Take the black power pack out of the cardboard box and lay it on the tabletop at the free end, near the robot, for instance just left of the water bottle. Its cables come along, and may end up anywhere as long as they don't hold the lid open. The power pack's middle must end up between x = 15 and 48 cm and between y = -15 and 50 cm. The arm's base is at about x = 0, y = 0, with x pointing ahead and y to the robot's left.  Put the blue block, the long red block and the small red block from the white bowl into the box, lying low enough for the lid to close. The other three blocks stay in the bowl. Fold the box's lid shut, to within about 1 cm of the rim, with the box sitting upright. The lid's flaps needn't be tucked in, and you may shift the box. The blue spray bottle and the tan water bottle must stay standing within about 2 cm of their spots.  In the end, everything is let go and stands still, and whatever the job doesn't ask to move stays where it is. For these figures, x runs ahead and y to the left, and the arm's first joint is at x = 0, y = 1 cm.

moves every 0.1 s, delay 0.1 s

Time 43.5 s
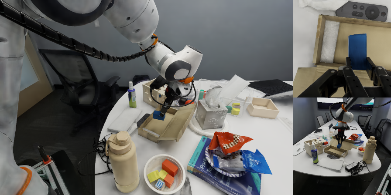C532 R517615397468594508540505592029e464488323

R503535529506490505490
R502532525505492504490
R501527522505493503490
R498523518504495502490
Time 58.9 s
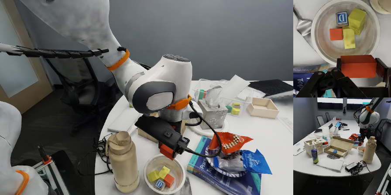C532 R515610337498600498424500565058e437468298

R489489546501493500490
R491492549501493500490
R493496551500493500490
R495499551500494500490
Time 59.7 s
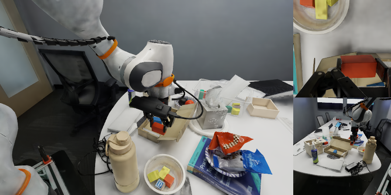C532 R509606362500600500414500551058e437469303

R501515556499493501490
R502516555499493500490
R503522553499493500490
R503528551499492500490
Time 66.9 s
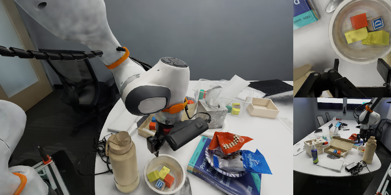C532 R513612335496600503419498442066e436468298

R514513470504483501500
R514515476503485501500
R514518482503487501500
R514518487503489501500
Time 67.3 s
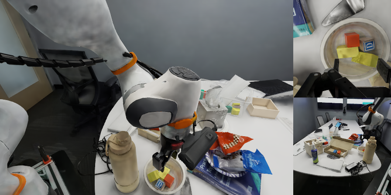C532 R516614324495600503429498429066e438469296

R514516491503491501500
R512516496503494501500
R512515501503496501500
R511515504503497501500
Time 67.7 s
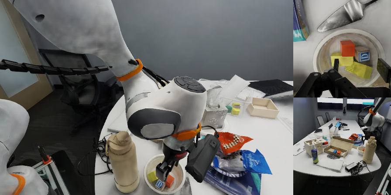C532 R517618319494600503435498424066e442469296

R511515505503497501500
R511515505503498500500
R512515504502498500500
R511512504
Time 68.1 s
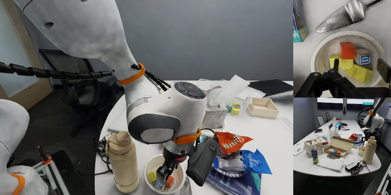C532 R517621319494600504436499423066e445470296

R511509504
R511507505
R511505505
R511505505
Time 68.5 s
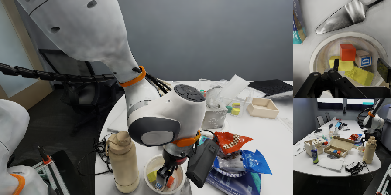C532 R517623319494600503437499423066e446471297

R511505505
R509505504
R507504503
R504503502
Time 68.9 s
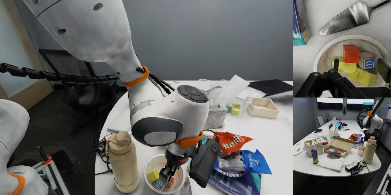C532 R519623320494600505437500422066e448471297

hold
hold
R498498500
R498498500
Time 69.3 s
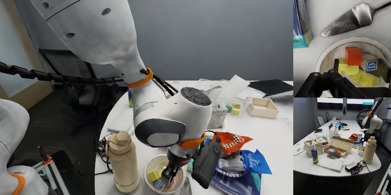C532 R520624320493600505437500422066e450472298

R498498500
R498498500
R498498500
R498498500
R498498500
R498498500
R497506500500502500472
R497513500500503500472
R497516500500503500474
R497519501500503501484
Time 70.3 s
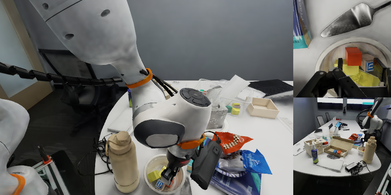C532 R520625320494600505436500423050e450472298

R498520502500503501493
R499520503
R500518503
R500517504
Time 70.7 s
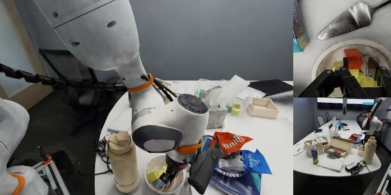C532 R519629319494600506434500424038e453474298

R500516504
R500516505
R500514505
R501512504
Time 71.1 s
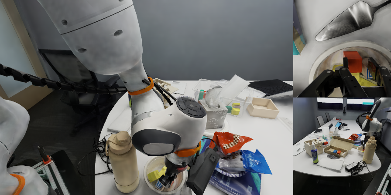C532 R519631319494600506434500425038e455474299

R501509504
R501509504
R501509504
R501509504
R501508504
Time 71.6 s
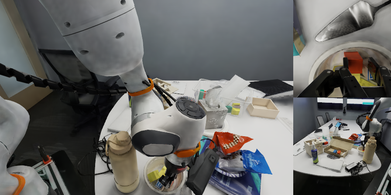C532 R519632320494600506434500425038e456475299

R502507503
R503503502
R503499501
R502497500
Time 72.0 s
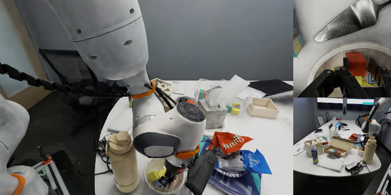C532 R519635321493600506434499425038e459476300

R500496500
R499497499
R498497499
R498497499
R498497499
R498497499
R498497499
R498497499500500500462
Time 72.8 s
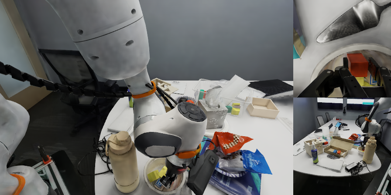C532 R519635321493600506434500425038e459477300

R498497499500500500462
R497498499500500500464
R497499499500500500471
R497500499500500500471
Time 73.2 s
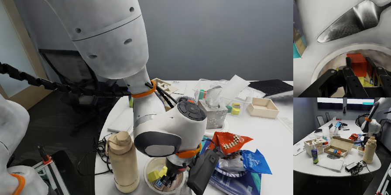C532 R519634321494600506434500425029e458476300

R498500499500500500472
hold
hold
hold
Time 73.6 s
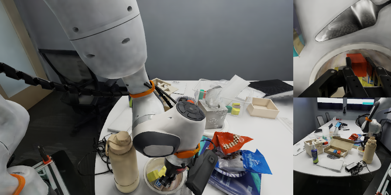C532 R519634321493600506434500425029e457476300

hold
R502490500
R502480500
R501462500
R499448499
R496438503
R494434506
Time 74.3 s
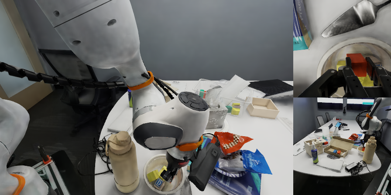C532 R520623322494600507434502424029e449472298

R493452503
R493471501
R493489499
R494500499497500502490
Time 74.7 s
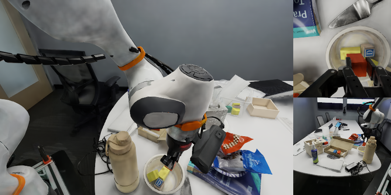C532 R520610323495600508434503425029e437468295

R496504500497500502490
R497503500497500502490
R499502501
R501502501
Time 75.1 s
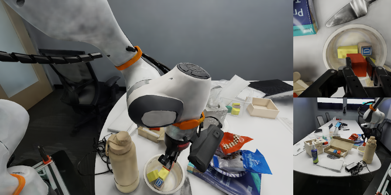C532 R518610323494600506434500425029e436468295

R502502500
R503501499
R504501499
R504501500
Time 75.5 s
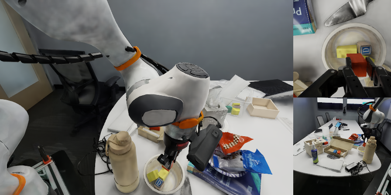C532 R517611323493600505434500425029e436468295

R503500501
R502500501
hold
hold
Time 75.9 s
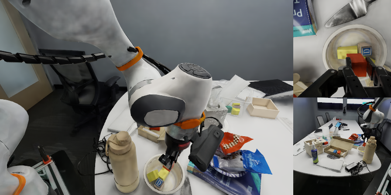C532 R518611323493600505434499425029e437468295

hold
hold
R497497512500503500490
R495494525500506500490
R493492538499509499490
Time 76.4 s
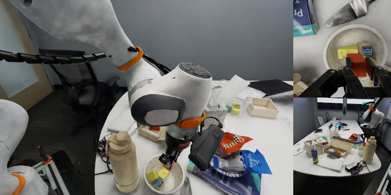C532 R518610325493600505433499426029e437468296

R492491547499510499490
R492490550499511499490
R495493535499508499490
R497495534499509499490
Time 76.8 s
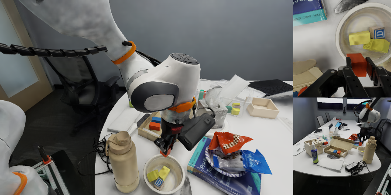C532 R516608339495600505426499433029e436468298

R499497535499510499490
R499498542499511500490
R499499535499509500490
R500501537499509500490
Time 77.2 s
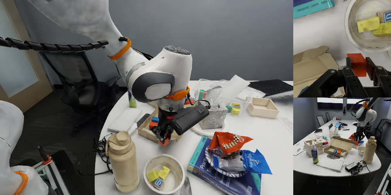C532 R515607349496600504420499440029e437469300

R502503540499510500490
R503504545499511500490
R503504537499508500490
R503505539499508500490
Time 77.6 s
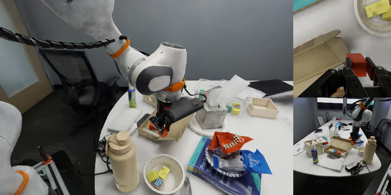C532 R516607361497600504415499447029e441470303

R504505541499510500490
R504505547499511500490
R503504538499508500490
R503505540499509500490
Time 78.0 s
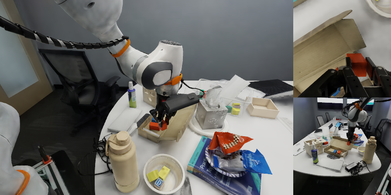C532 R516608372498600502411499455029e446472307

R504505541499510500490
R505505547499511500490
R503504538500508500490
R503505541500508500490
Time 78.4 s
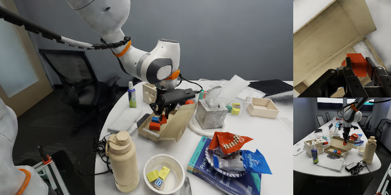C532 R517608381498600501407499463029e450475312

R504505542499510500490
R505505548499511500490
R504504539499508500490
R504509540499509500490
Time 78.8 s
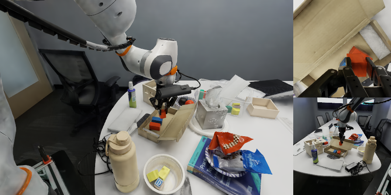C532 R518609393499600501404499471029e454479317

R505513540499510500490
R506516543499511500490
R505524543499512500490
R505531542499512500490
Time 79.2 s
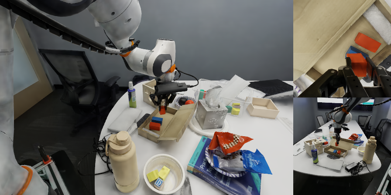C532 R518613405499600499402499482029e458485325

R504532536499511500490
R504533531499510499490
R504530526500508499490
R505526523500507499490
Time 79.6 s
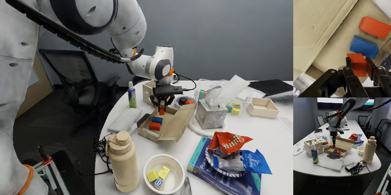C532 R518623413499600497400499492029e462492332

R505516518501505499490
R505514514501504499490
R504512510502502499490
R503512508
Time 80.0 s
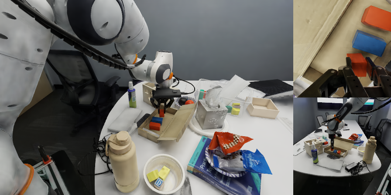C532 R519628416499600497400499496029e464497336

R502510507
R502509508
R502509508502501498490
R502509508502501498490
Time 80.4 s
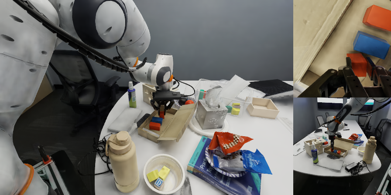C532 R519631416498600496400498496029e465499337

R502510508503501498490
R502509509503501499490
R502506508503501499490
R503503508503501499490
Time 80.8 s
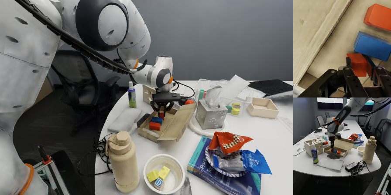C532 R519634416498600495400498496029e465500338

R502503508503501499490
R502503507503501499490
R502503507503501499490
R501503506
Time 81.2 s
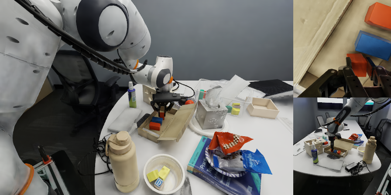C532 R519634417499600496400499497029e466500338

R500503505
R499502503
R499502502
R498502501
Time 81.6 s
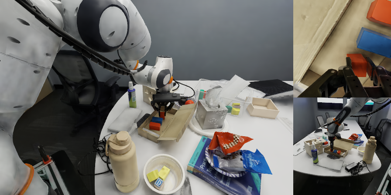C532 R520634418500600498400500497029e466501338

R498502501
R498502500
R498502500
R498502500
R498502500
R498502500
R498502500
R498502500
R498502500500500500514
R498502500500500500510
R498502500500500500510
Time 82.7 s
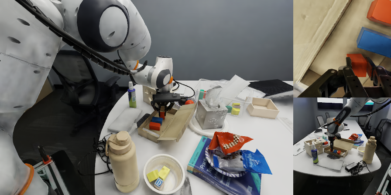C532 R520634418500600498400500497035e466501338

hold
R501495499
R502491499
R502490499
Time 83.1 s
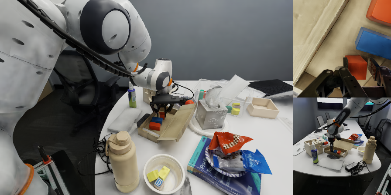C532 R519637418499600498400499497039e466502339

R501491498
R500493497
R499495496
R499497496
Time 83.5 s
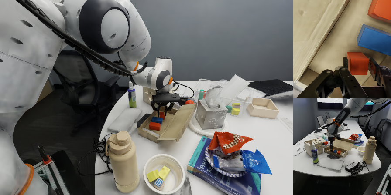C532 R520635419500600499400500497039e466501339

R498489495
R498480495
R501468492499503500500
R504459488500506500500
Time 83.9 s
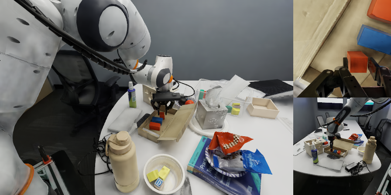C532 R520632419500600498400500497039e465500338

R508448481500511500500
R512441475500515500500
R517439467500519500500
R520440463500521500500
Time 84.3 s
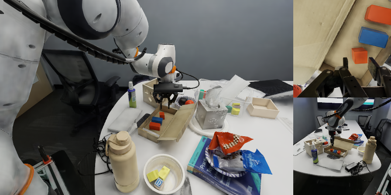C532 R525614414502600498401503511039e461491332

R521454460501520501500
R521468460501519501500
R516482467501515501500
R517493467501514501500
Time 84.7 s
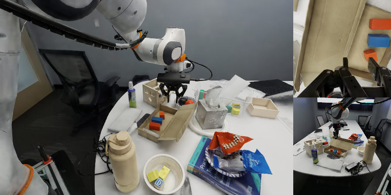C532 R533601403503600497405504529039e458485325

R519499467501513501500
R518501471501511501500
R518502473501510501500
R516502477502509501500
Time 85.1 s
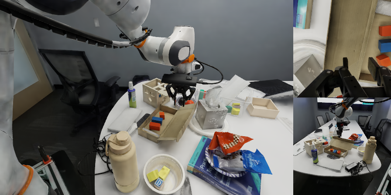C532 R540600393503600496409505540039e458483322

R514502481502508500500
R511502484502507500500
R509502488502506500500
R508502491502505500500
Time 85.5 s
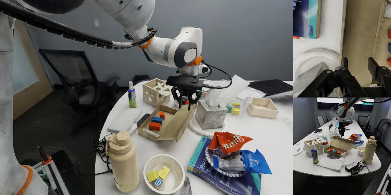C532 R543600388503600496412505546039e459483321

R507502493503504500500
R506502494503504500500
R506502494503503500500
R507502494503503500500
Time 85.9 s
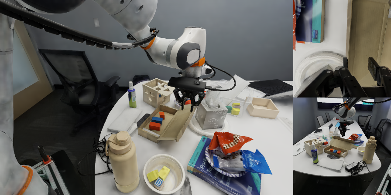C532 R545600385503600495413505550039e460483320

R506502495503503500500
R504502498503502500500
R503502500
R501502502
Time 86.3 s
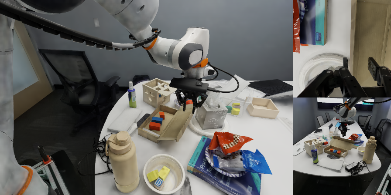C532 R547600383503600496415504552039e460483319

R501502502
R501502502
R501502502
R501502502
R501501501
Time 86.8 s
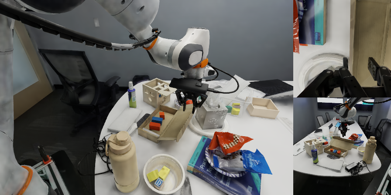C532 R547601383502600497415504553039e460483319

hold
hold
hold
hold
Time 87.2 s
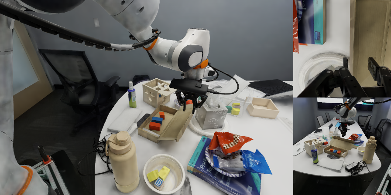C532 R547601383503600498415503553039e460483319

hold
hold
hold
R501509500
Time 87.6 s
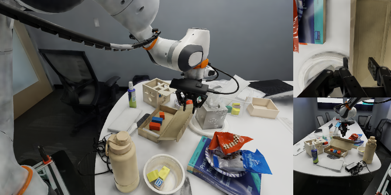C532 R547601383503600498415503552039e460483319

R502517499499500499500
R502522499
R503519500
R504519502
